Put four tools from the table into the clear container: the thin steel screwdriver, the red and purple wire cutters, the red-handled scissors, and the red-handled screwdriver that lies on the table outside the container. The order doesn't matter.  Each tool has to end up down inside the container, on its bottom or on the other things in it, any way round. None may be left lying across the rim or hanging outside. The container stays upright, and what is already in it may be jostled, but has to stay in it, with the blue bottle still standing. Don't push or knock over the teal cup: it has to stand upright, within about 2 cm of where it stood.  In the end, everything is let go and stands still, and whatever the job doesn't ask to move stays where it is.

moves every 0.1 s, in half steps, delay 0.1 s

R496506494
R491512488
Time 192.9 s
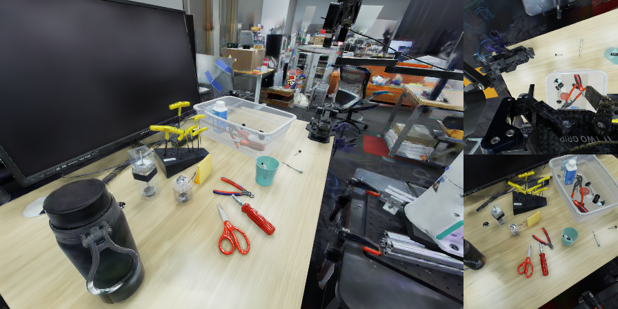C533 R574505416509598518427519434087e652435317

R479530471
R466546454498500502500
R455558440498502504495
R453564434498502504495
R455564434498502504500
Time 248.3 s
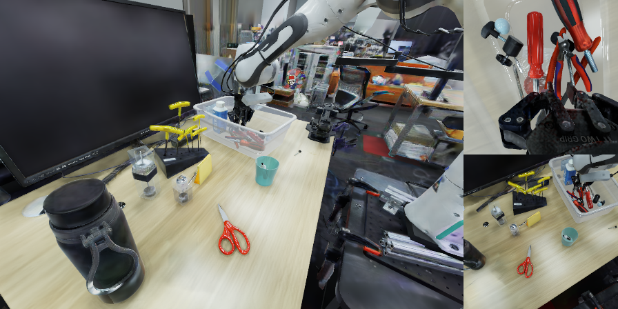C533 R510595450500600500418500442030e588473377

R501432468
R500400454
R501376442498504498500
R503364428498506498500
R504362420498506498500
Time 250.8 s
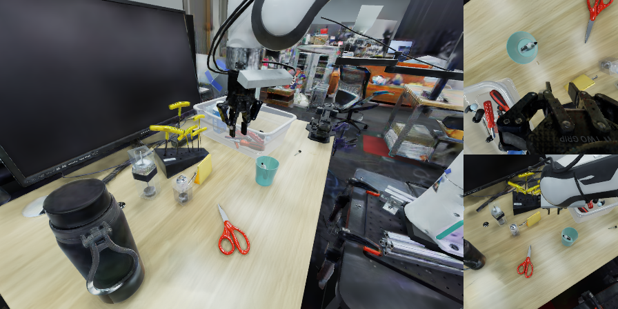C533 R504563373502600497414500449036e604442342

R486526419506504504500
R486534421506504504500
R484540423506504504500
R483544425506504504500
R481554429504504502500
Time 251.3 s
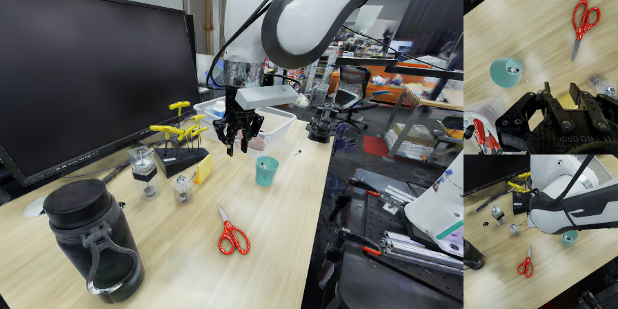C533 R503569356501600498414500450040e603442339

R477562431504504502500
R475570433504504502500
R473576435504504504505
R473578433504504504505
R473574437502504504500
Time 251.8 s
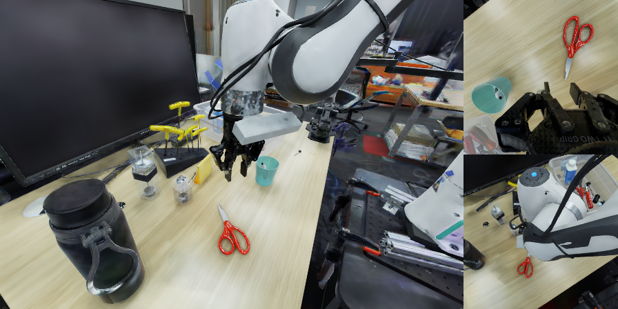C533 R503579342501600499413501451044e599444337

R474558453
R474550461
R475542469
R475538471
R473534473
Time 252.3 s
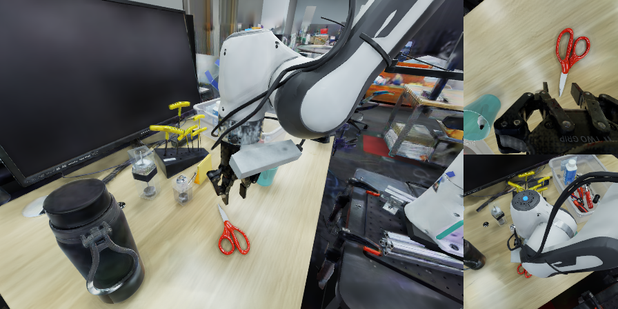C533 R503588333501600499412501452046e593448336

R473532477
R473528481
R471526483502504504500
R471524485
R471524485
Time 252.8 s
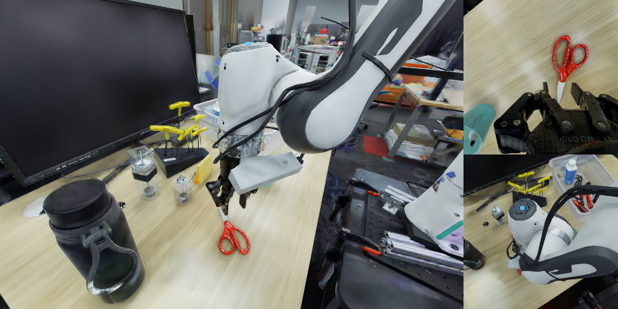C533 R503592329501600499412501452046e590449335

R471522487
R470518491
R470516495
R470512499
R470510501
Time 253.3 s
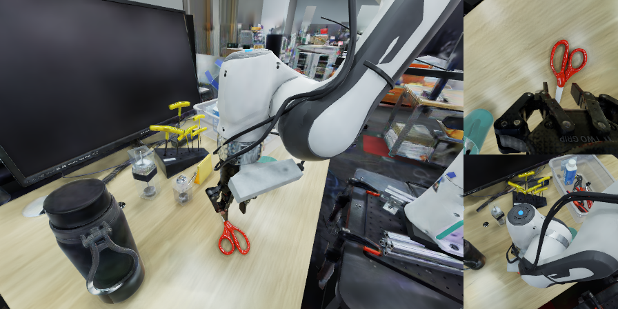C533 R503594327501600499412501453046e589450335

R470510501
R470510501
R474510501
R482510501
R490506500
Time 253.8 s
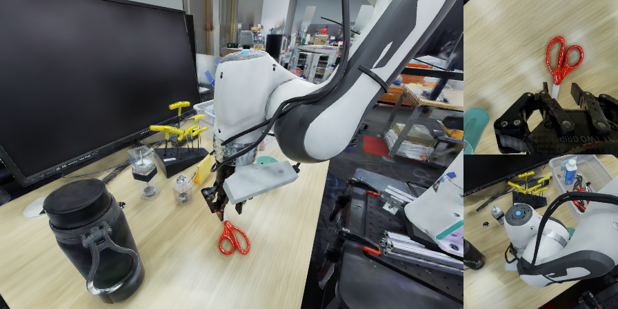C533 R500595327500600500412500453046e588452335

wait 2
R504496500
R504496500
R504496500
R504496500
R504496500
R504496500
R504496502
R504496502
R504506502
R504516502500498498500
R504526502
R504534502500496498500
